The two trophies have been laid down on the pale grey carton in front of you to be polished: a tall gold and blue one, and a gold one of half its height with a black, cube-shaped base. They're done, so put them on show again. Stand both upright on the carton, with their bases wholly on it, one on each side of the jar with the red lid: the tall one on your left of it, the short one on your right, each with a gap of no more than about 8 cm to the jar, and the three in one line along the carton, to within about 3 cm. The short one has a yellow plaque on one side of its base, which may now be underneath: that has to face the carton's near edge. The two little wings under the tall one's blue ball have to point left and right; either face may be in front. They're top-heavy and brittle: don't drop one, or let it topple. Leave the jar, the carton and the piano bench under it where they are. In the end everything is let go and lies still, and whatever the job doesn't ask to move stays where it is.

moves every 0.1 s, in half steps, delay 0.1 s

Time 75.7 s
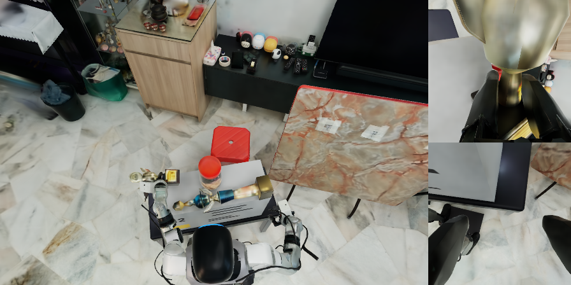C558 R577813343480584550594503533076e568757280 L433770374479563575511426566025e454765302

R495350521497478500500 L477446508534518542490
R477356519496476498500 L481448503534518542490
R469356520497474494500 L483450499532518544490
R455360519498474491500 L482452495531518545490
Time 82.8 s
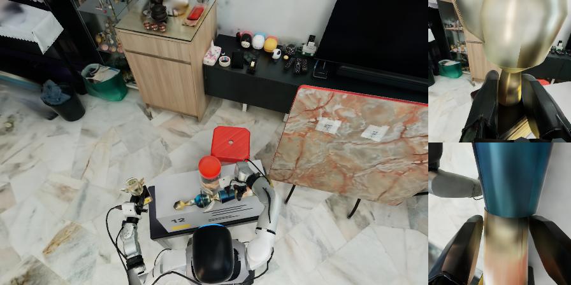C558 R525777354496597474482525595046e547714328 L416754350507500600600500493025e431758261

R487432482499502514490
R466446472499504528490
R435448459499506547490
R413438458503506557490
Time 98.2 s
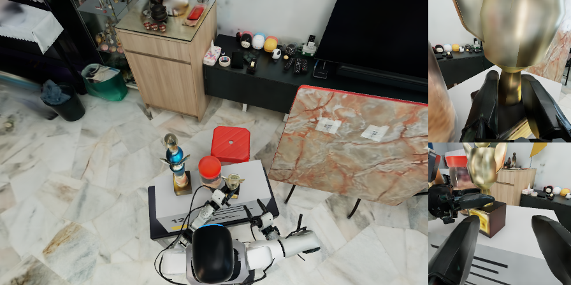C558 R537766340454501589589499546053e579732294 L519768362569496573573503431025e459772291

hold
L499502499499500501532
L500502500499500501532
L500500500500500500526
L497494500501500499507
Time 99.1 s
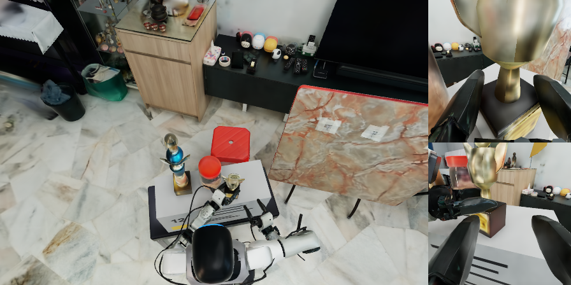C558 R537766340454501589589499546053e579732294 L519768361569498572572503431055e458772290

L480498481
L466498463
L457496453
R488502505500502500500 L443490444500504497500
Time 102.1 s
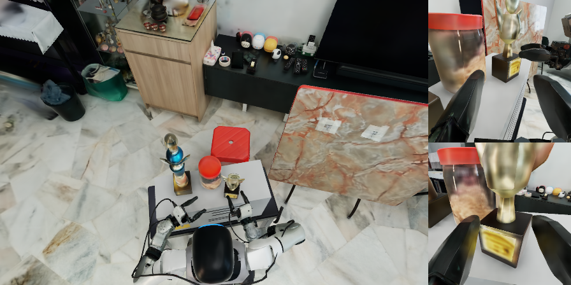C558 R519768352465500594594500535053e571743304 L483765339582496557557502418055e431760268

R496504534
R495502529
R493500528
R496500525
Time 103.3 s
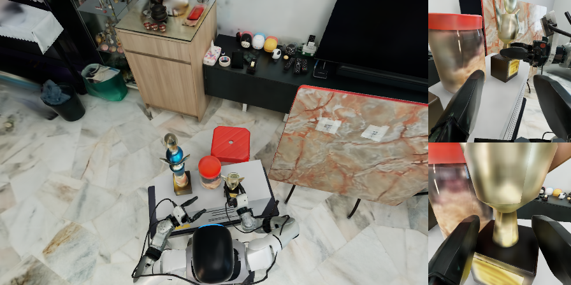C558 R517768363466499594594500534046e567744309 L483765339582496557557502418055e431760268

R496502501501498499462
R501502501500500497475
R501502501500500497475
R501504501500500497475
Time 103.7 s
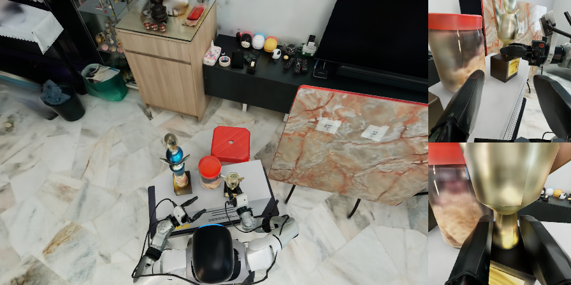C558 R516768363465499594594501535026e567744309 L483765339582496557557502418055e431760268

hold
hold
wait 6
R501482501
R501462501
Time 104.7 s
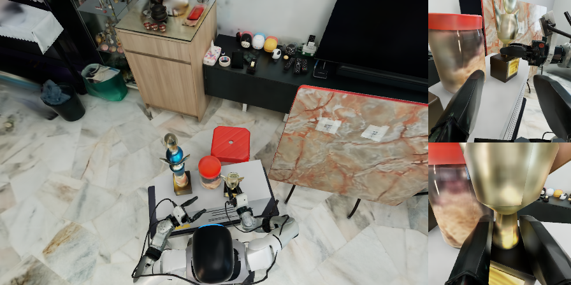C558 R516768363465499594594500535026e567743309 L483765339582496557557502418055e431760268

R507464513500496500490
R505470526501488504490
R512482549501478504490
R521480565501474504490
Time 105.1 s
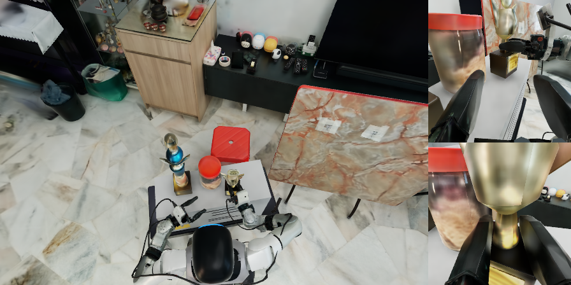C558 R517765366461502592592498539026e569739310 L483765339582496557557502418055e431760268

R528478575504472504490
R529474576504472504490
R527472568505478506490
R526466561508484506490
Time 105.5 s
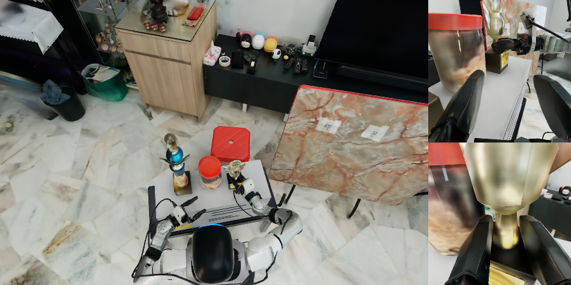C558 R520767376444506583583499556026e569737311 L483765339582496557557502418055e431760268

R518466546508490506490
R515464537510494505490
R512464527510498505490
R508464520510500505490
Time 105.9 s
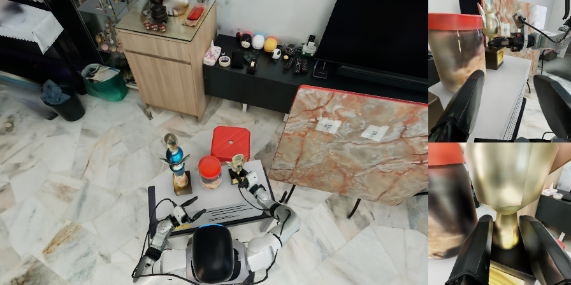C558 R522767381437506578578501563026e567737313 L483765339582496557557502418055e431760268

R505464514510502505490
R502464514511502503490
R505464514511502503490
R505466514511502503490
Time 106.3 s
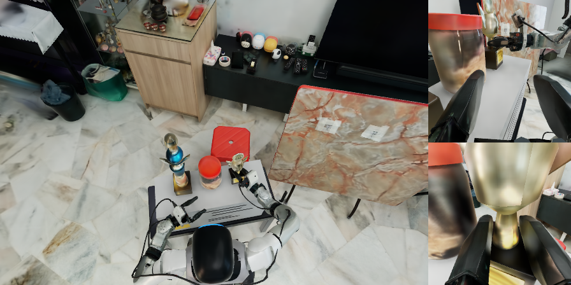C558 R523766382437506577577501563026e567737313 L483765339582496557557502418055e431760268

R504472510510502505490
R504482507507502502490
R501490504
hold
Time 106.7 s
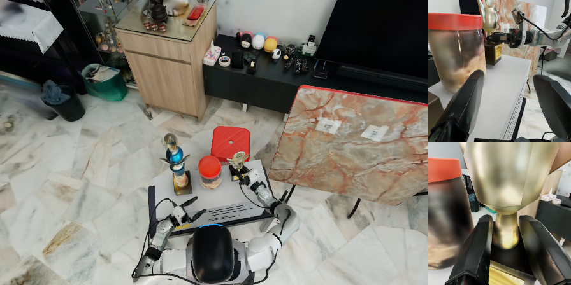C558 R523763384437502578578499563026e567737313 L483765339582496557557502418055e431760268

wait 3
R501504499
R504508499
R504512499
R503516497
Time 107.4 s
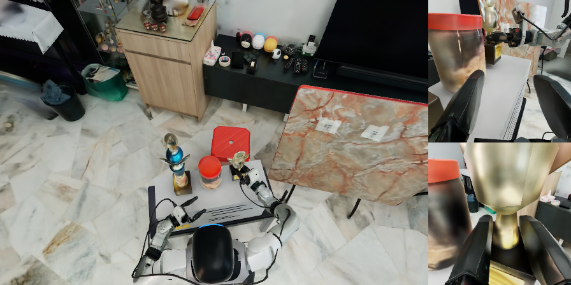C558 R524762384437501578578498563026e567737314 L483765339582496557557502418055e431760268

R503518497
R504516499
R503516500
R501516499
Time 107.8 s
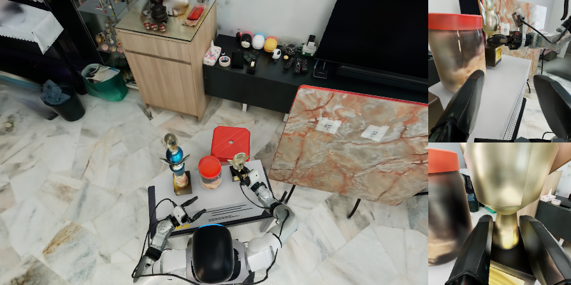C558 R524765384437501578578498563026e566739313 L483765339582496557557502418055e431760268

R501518499
R501518499
R501518499
R501518499
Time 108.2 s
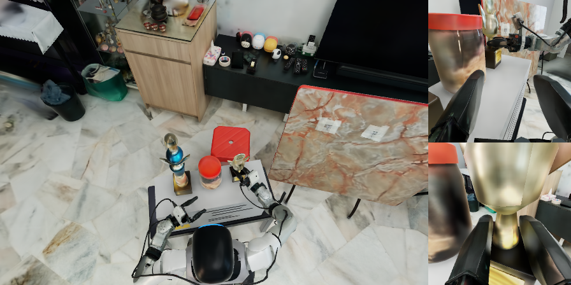C558 R524767384437501578578498563026e565741314 L483765339582496557557502418056e431760268

R501522499
R501526499
R503526497494502500490
R500500500500500500490
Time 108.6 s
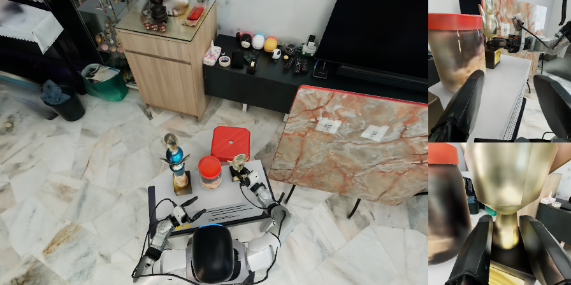C558 R524767384437498577578497563026e564742314 L483765339582496557557502418056e431760268

hold
hold
R497504497
R499504499
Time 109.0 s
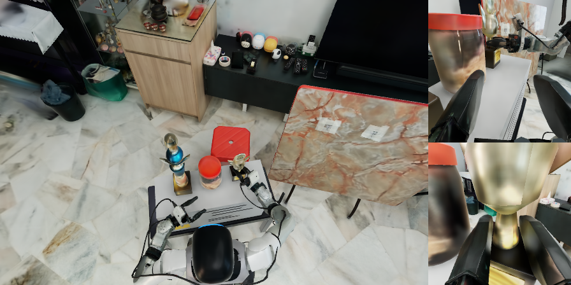C558 R524766385437498578578497563026e564742314 L483765339582496557557502418056e431760268

R499504499
R499504499500500500533
R499504499500500500533
R499508499499500499527
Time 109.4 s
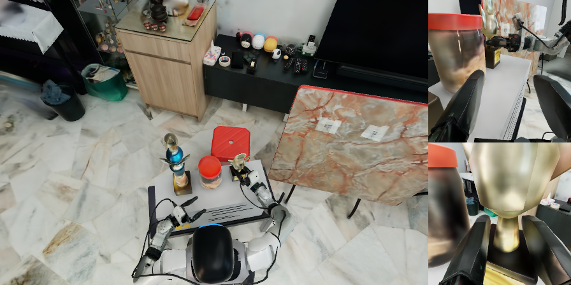C558 R524765385437496578578497563041e564742314 L483765339582496557557502418056e431760268

R500516497496500498507
R500514497
R500512497
R500508497
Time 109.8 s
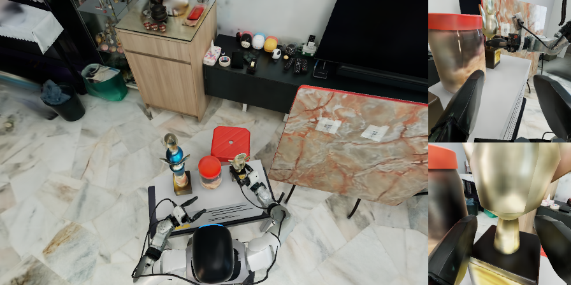C558 R524766385438496578578497562058e563743314 L483765339582496557557502418056e431760268

R508506488
R515504478
R530500462
R535498449
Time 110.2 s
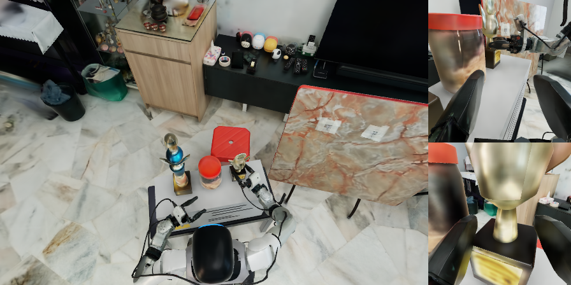C558 R526767382438498578578497562058e565742312 L483765339582496557557502418056e431760268

R541496444
R538492444
R533492450
R526494457
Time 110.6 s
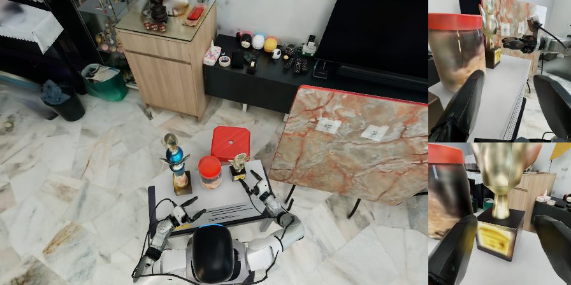C558 R534767373438498579579497562058e571740306 L483765339582496557557502418056e431760268

R512496475
R505496487
R500498494
R502500496
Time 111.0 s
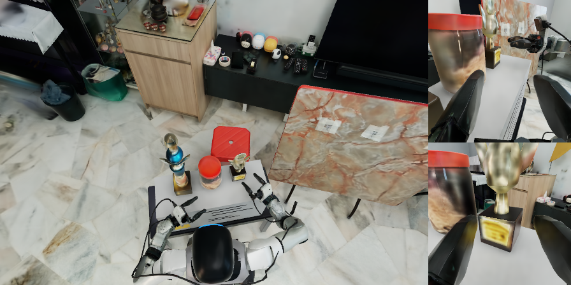C558 R536766369438497578578497562058e573739304 L483765339582496557557502418056e431760268

R502502496
R503502497
hold
hold
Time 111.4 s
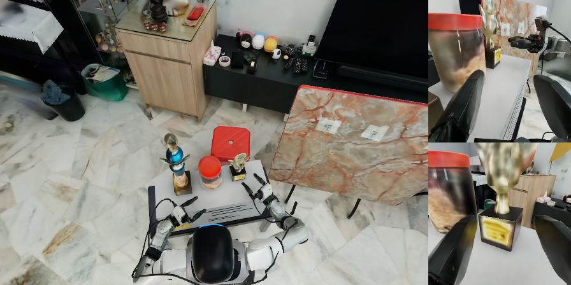C558 R536766369438497578578497562058e573739304 L483765339582496557557502418056e431760268

hold
hold
hold
hold
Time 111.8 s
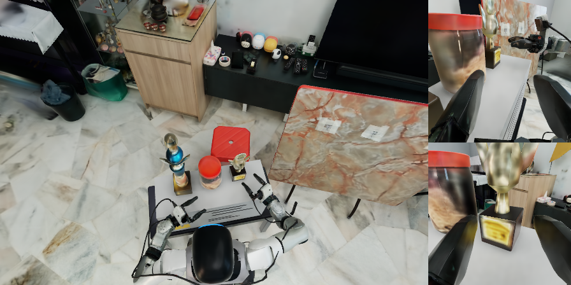C558 R536767369438497578578497562058e573739304 L483765339582496557557502418056e431760268

hold
hold
hold
hold
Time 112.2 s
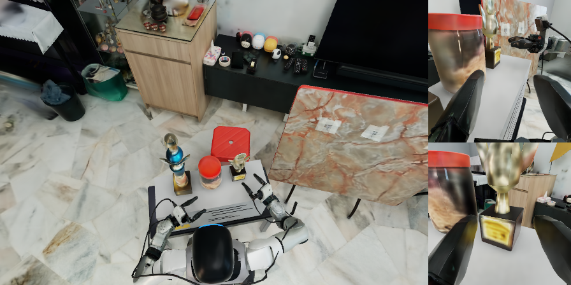C558 R536767369438497578578497562058e573739304 L483765339582496557557502418056e431760268

hold
hold
hold
hold
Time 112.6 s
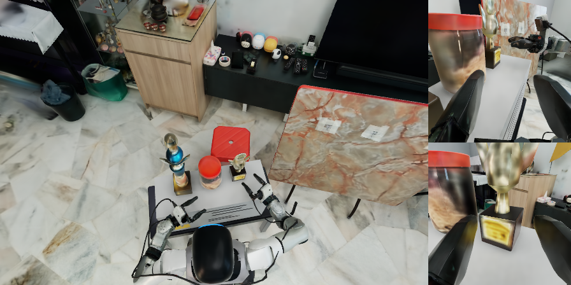C558 R536767369438497578578497562058e573739304 L483765339582496557557502418056e431760268

done
